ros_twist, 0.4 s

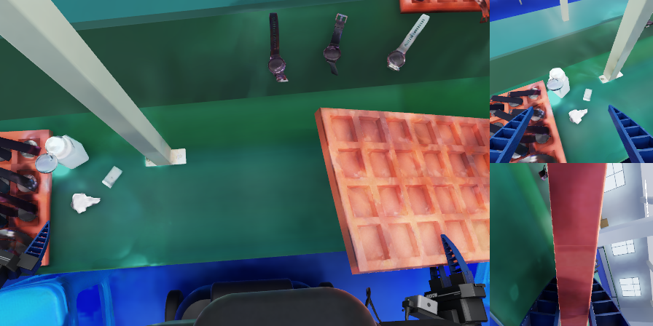R 145 -387 200, 97 0 -24, 23 -34 91, 24. L 251 418 240, 77 -30 -56, -37 -93 -2, 102. Camera 182 -4 1040, 18 -1 -98, -8 -100 0

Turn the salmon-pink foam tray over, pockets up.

right_twist: {linear: {x: -0.006, y: 0.004, z: -0.055}, angular: {x: -0.25, y: 0.10, z: 0.06}}
right_gripper: {position: 0.000}
left_twist: {linear: {x: 0.000, y: 0.000, z: 0.000}, angular: {x: 0.00, y: 0.00, z: 0.00}}
left_gripper: {position: 0.102}
